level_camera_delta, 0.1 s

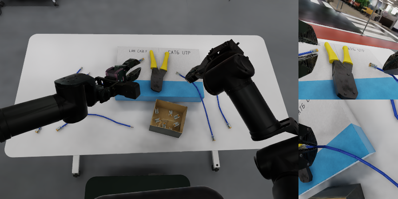R 204 758 435, -37 91 20, -52 -3 -85, 4. L 2 746 474, 55 44 71, 12 80 -59, 20. Camera 862, 6 92 40, 100 -6 0

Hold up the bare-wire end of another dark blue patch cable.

R493528497504497498496 L470501498487488493501
